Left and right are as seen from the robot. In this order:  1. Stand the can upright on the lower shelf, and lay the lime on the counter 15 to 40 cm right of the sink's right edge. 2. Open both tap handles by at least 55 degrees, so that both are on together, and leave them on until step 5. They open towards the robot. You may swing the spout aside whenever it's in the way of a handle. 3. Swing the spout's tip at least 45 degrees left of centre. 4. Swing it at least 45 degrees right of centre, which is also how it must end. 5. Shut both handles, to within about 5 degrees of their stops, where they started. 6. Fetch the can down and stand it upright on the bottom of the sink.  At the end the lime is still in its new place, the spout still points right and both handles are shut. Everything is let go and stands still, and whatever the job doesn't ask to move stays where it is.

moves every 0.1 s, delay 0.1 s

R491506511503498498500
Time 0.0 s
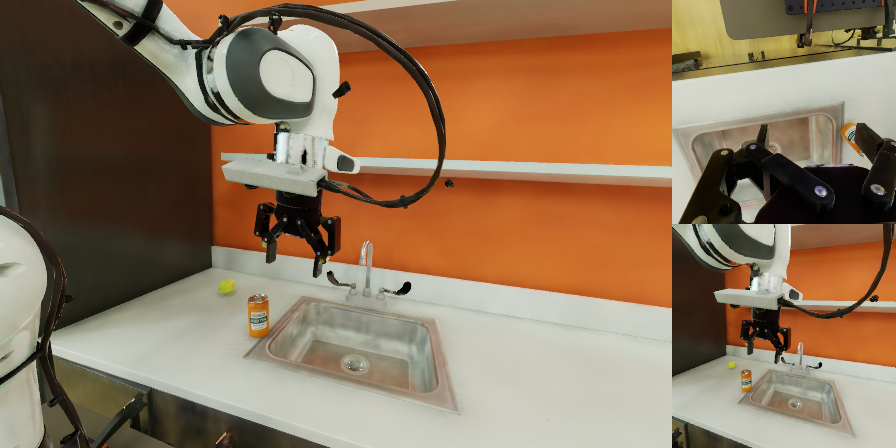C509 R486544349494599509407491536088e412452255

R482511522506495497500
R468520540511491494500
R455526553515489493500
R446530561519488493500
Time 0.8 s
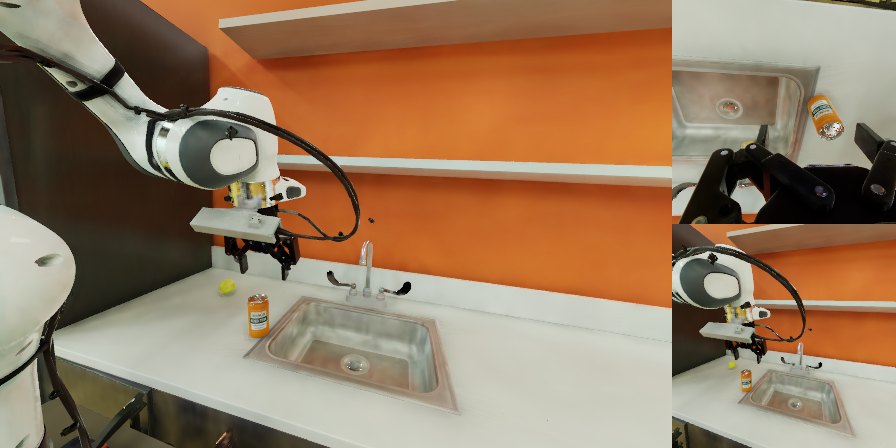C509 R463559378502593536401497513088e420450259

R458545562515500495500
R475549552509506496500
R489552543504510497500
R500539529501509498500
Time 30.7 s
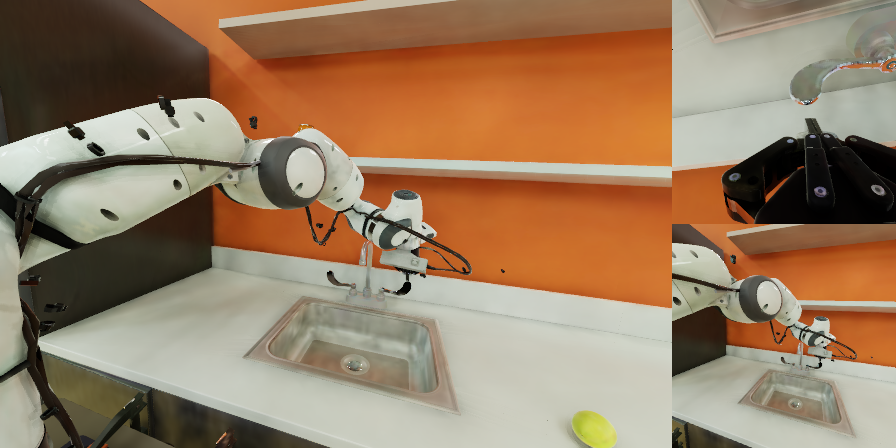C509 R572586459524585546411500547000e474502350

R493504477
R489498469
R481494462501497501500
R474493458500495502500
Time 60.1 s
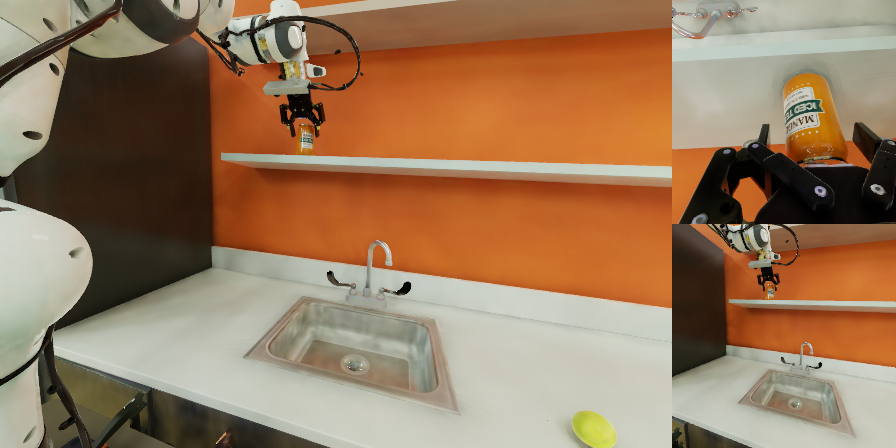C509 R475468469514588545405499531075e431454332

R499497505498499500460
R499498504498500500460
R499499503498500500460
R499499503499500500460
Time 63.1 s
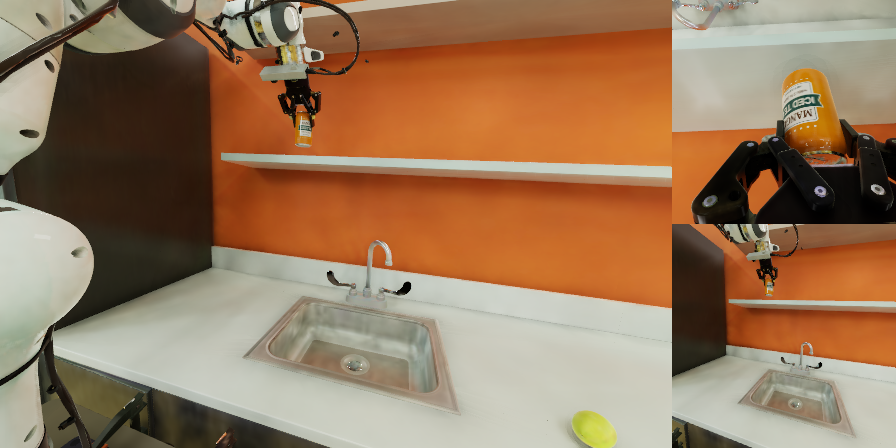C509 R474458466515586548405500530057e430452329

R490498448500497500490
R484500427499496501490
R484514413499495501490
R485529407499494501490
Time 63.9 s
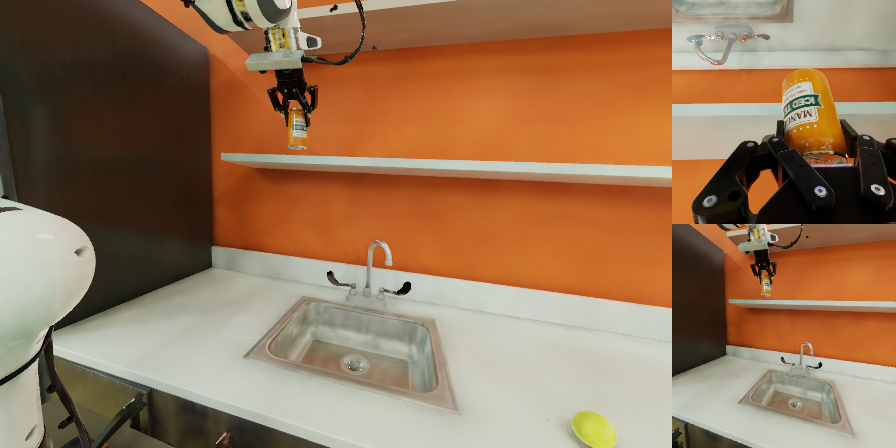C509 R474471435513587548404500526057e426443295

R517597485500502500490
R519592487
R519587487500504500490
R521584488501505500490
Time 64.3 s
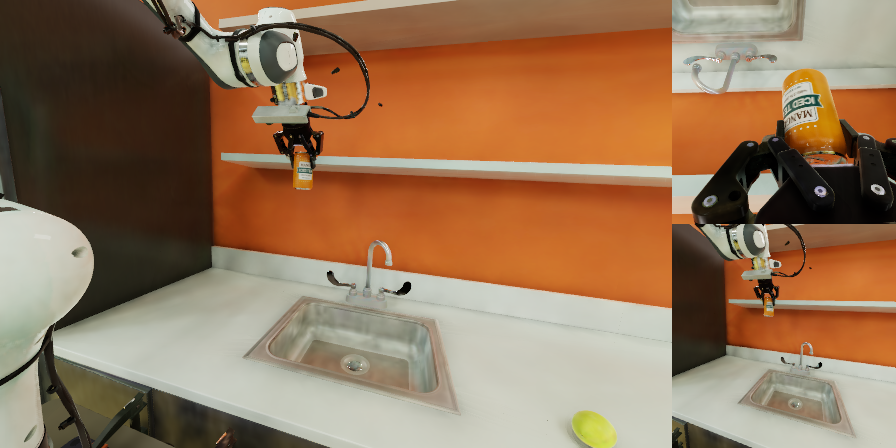C509 R479497433514587548404500528057e426443291

R522584490501506500490
R523585492500506500490
R524585493500508501490
R525585495500509501490
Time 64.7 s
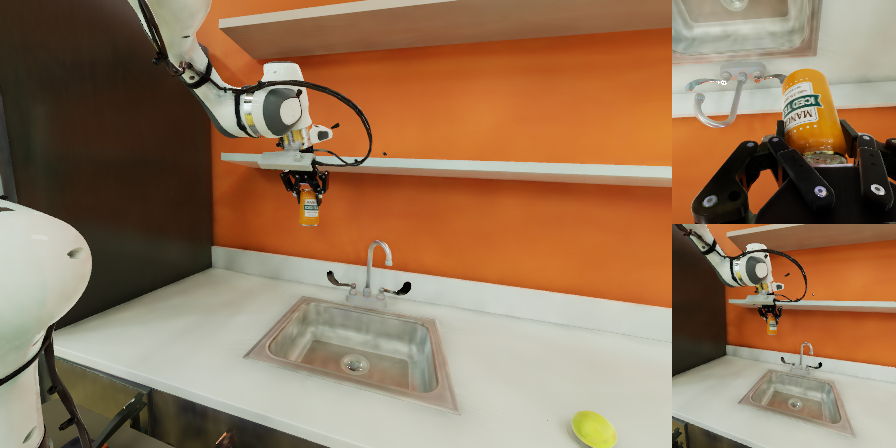C509 R485523430517587547406501533057e428443295

R526585496500511502490
R526585497501514502490
R526585498501515502490
R525585498501517502490
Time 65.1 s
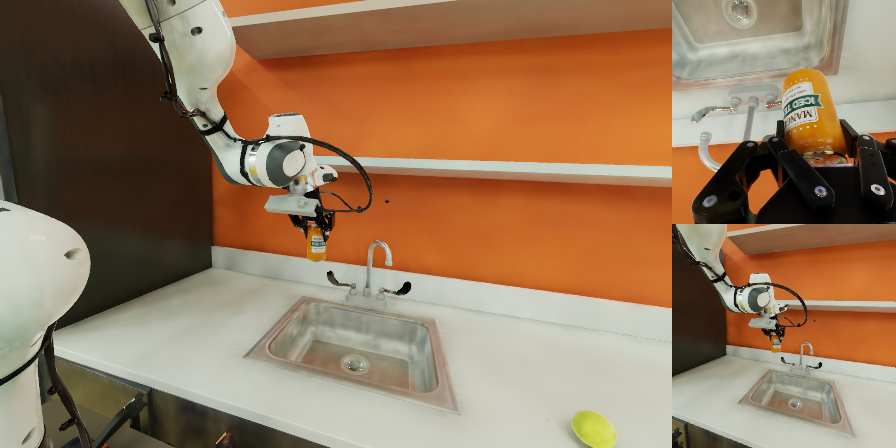C509 R493552428522587544409502542057e431445310

R523583498501517502490
R523581499501517502490
R521579499501516502490
R519577500501515502490
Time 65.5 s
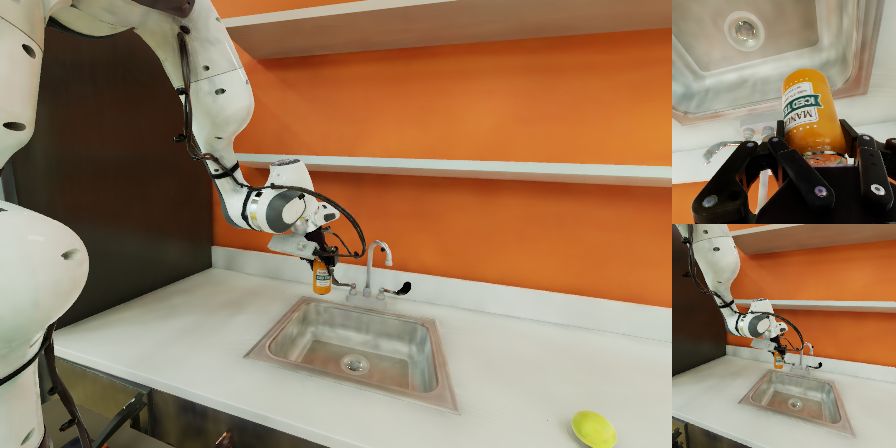C509 R498576427528587541415502553057e434452327

R516575503501513502490
R515573505502512502490
R513572505502510502490
R513571505502509502490
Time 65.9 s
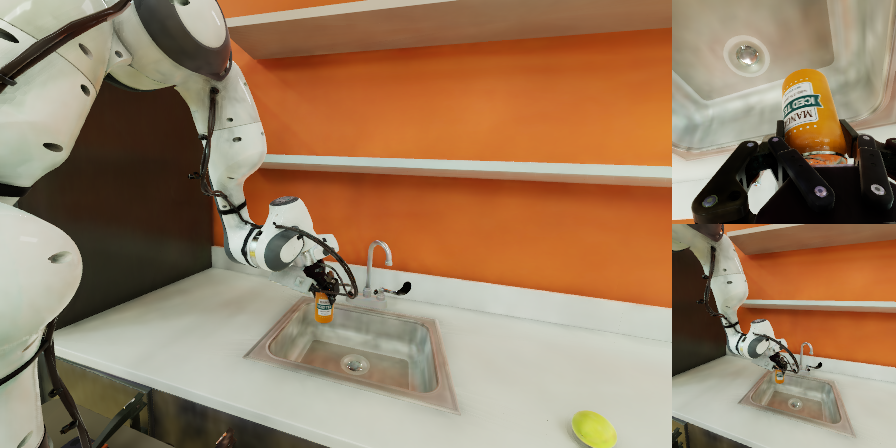C509 R500595426531587538419503558057e439461341

R512568504502507502490
R512565504502506502490
R510553504502506502490
R509542504502505502490
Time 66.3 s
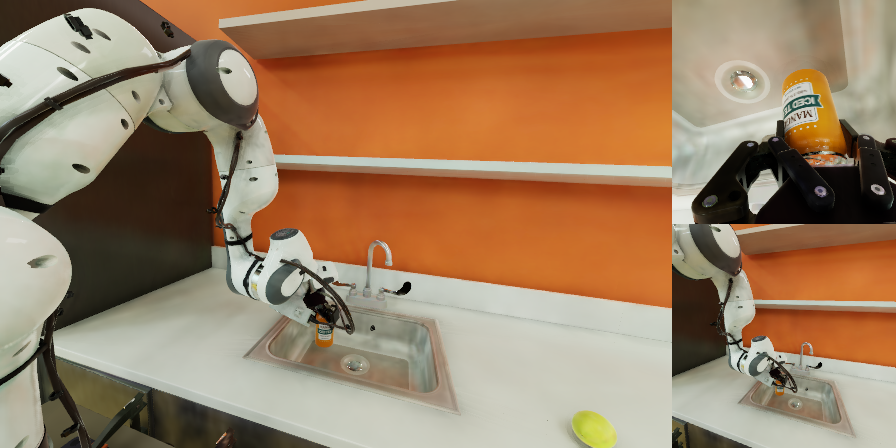C509 R502616426531587537420503560057e445474352

R507525505502505502490
R506513504503505502490
R506505503503505502490
R505502501502505503490
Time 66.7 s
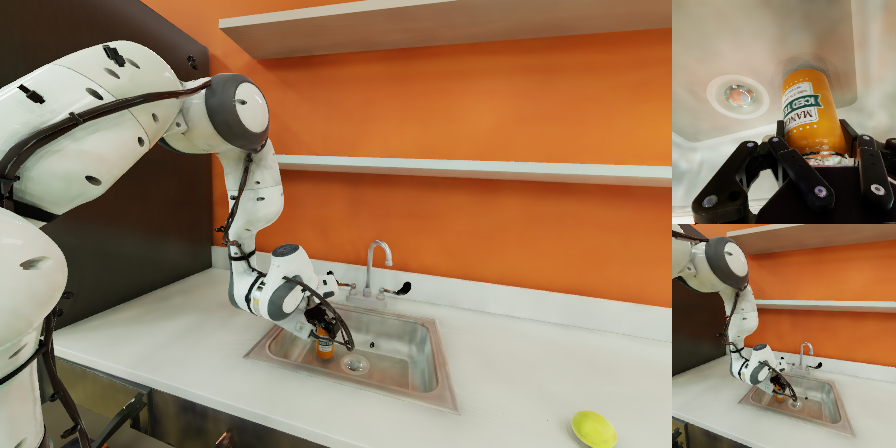C509 R502622427532587538421503561057e448480356

R504502499502504503490
R504502499501504503490
R503503498501504502490
R502502499
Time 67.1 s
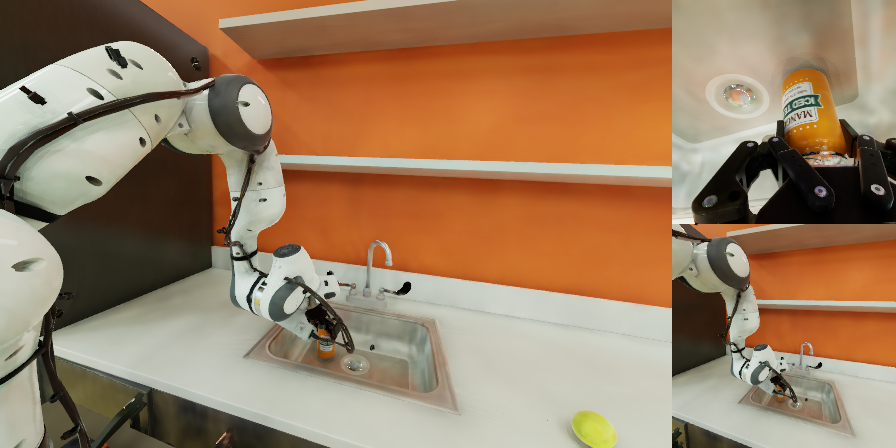C509 R504622427531587538422500563057e449481355

R500502500
R499502500
hold
hold
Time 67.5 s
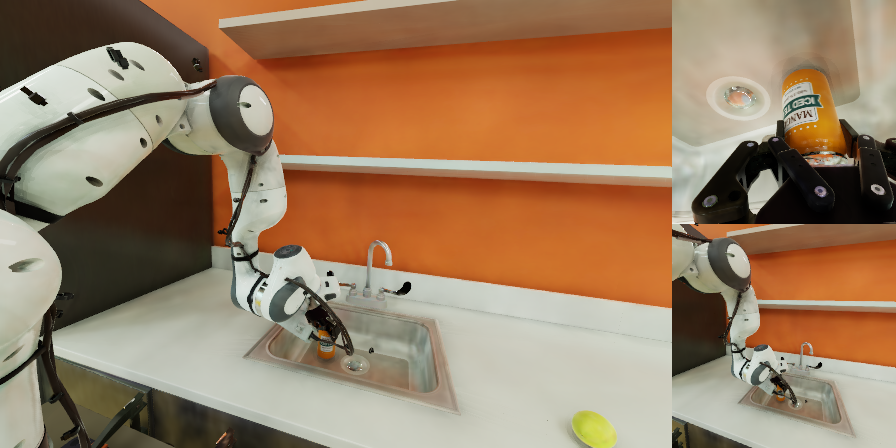C509 R503623427531587538423500564057e449481355

hold
hold
R500499500499499500531
R500499500499499500531
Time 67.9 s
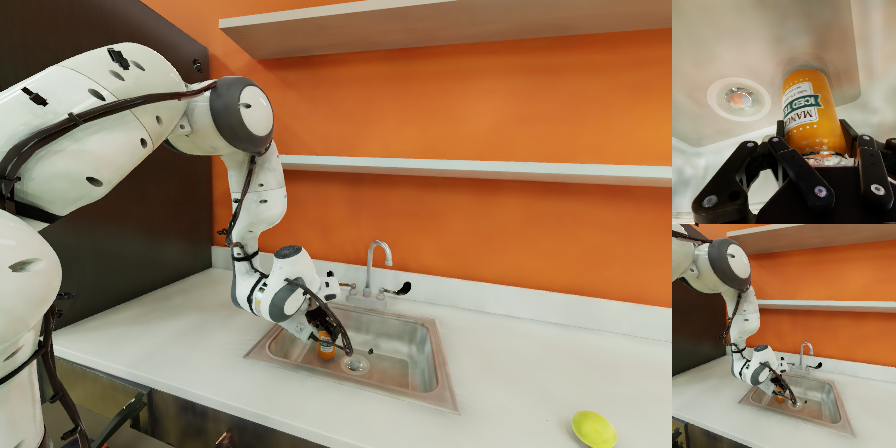C509 R504623427531587538423499564057e449481355

R499499500499499500531
R499499498499499500522
R498486496499498500514
R497472495499497500505
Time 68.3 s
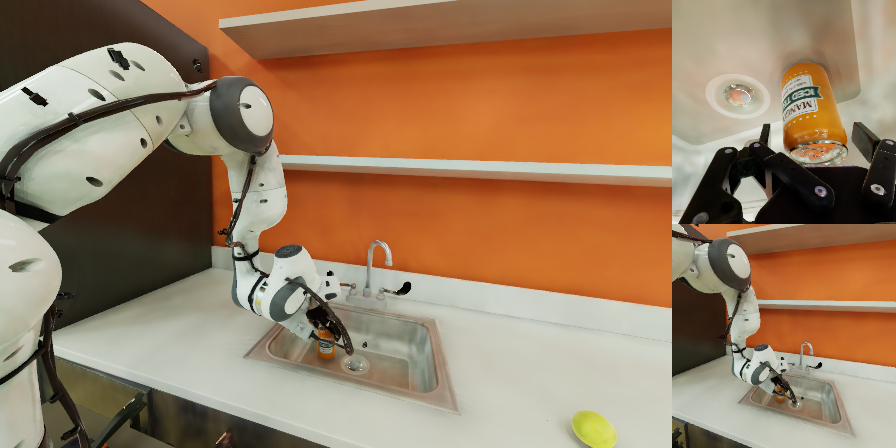C509 R504622428532587539423499564088e449479354

R495447493499495500500
R494426490498493500500
R492412486498492501500
R491405482498492501500
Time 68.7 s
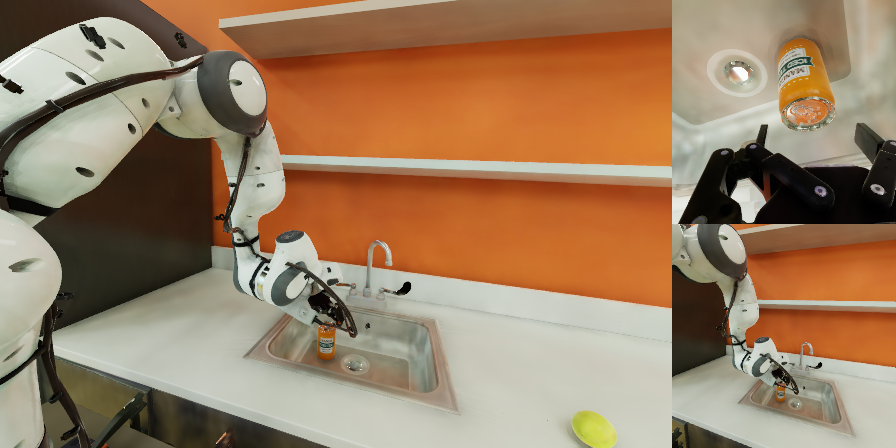C509 R504609430531586541421499562088e447473349

R490416479497493501500
R490430478497493500500
R491458480497495500500
R492480483498496500500
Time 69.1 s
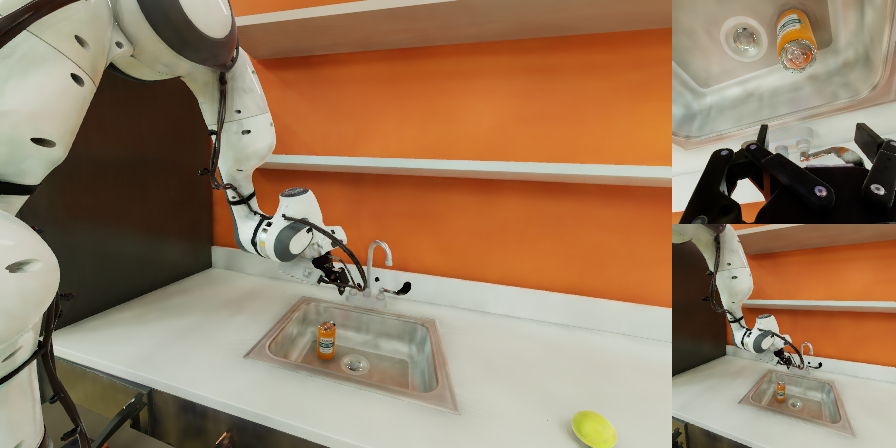C509 R504584429528586542418498558088e442457334

R494496486498497499500
R496503489498498499500
R498503491498498499500
R499501493
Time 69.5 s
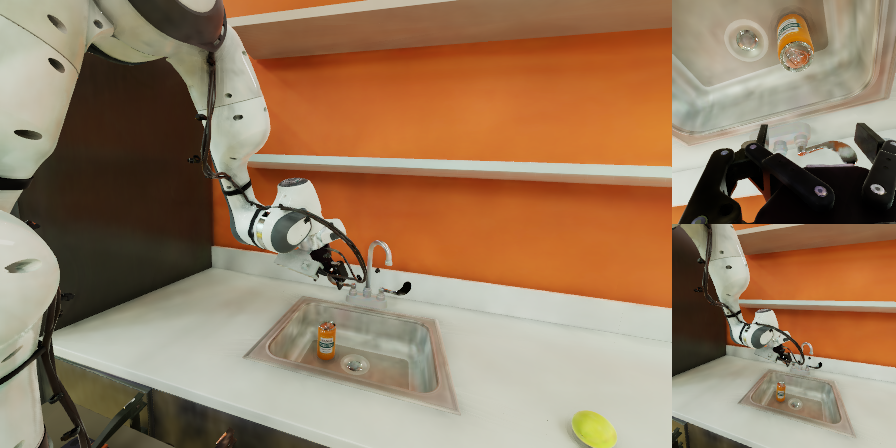C509 R502581426527587541417499556088e440454330

R500500495
R500498496
R500498498
R499498499
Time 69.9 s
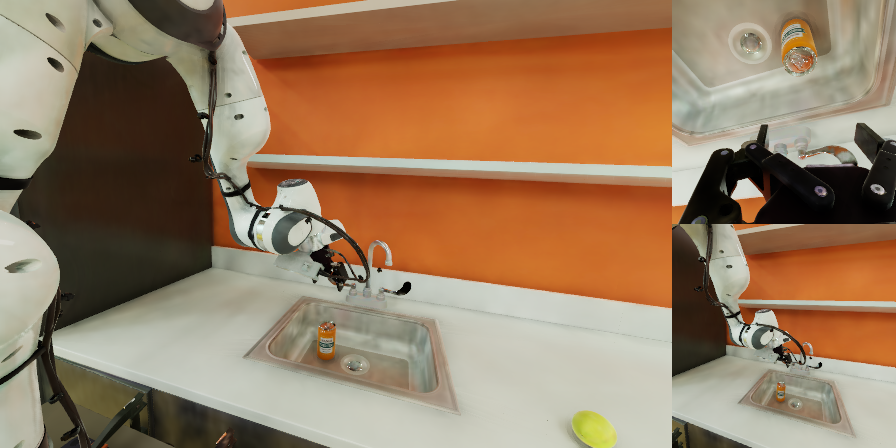C509 R502582425527587541416500555088e440454329

R499499501
R499499501
hold
hold
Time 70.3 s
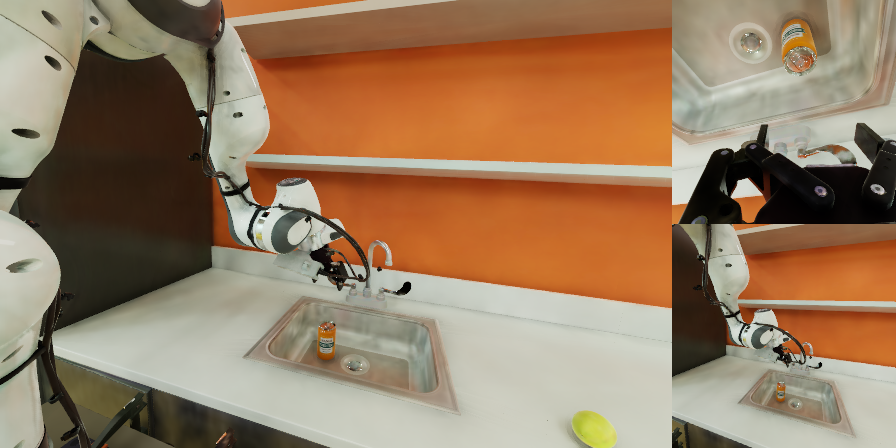C509 R502581425527587541416500555088e440454329

hold
hold
hold
hold
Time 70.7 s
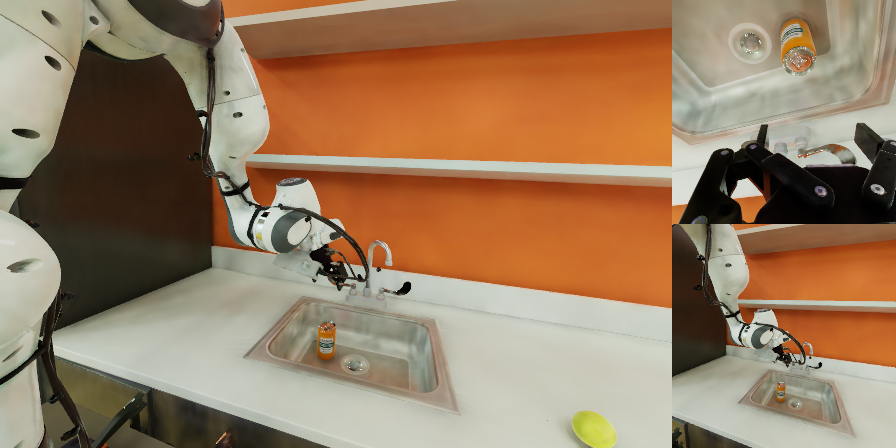C509 R502581425527587541417500555088e440454329

hold
hold
hold
hold
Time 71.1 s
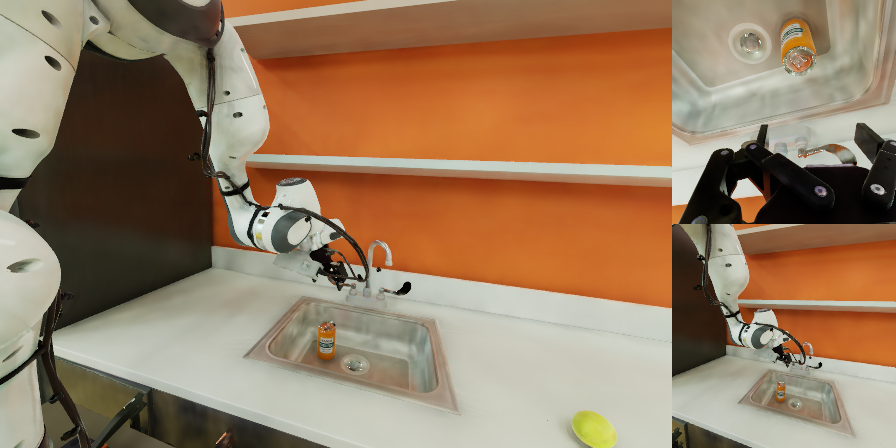C509 R502581425527587541417500555088e440454329

hold
hold
hold
hold
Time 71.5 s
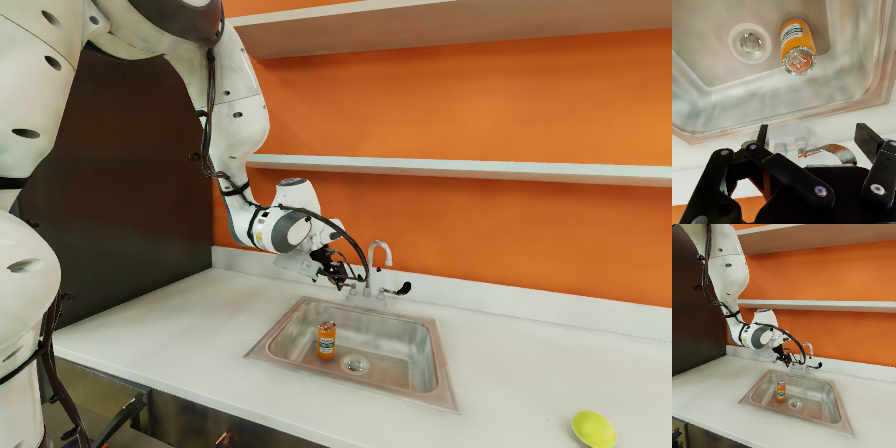C509 R502581425527587541417500555088e440454329

hold
hold
hold
hold
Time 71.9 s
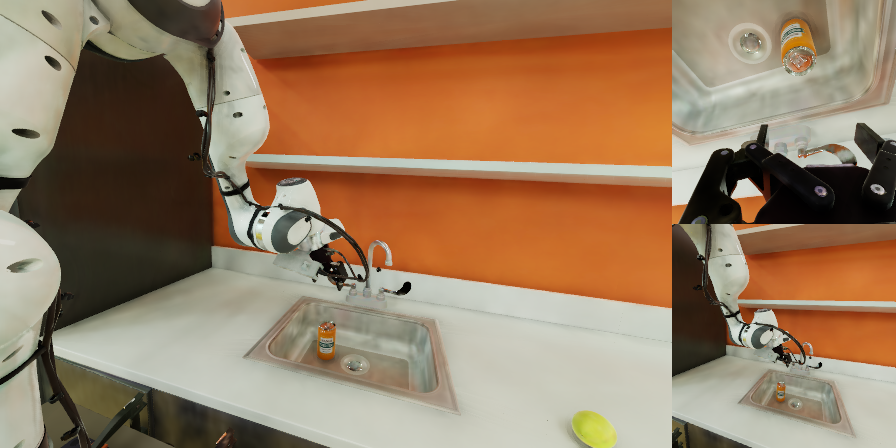C509 R502581425527587541417500555088e440454329

done
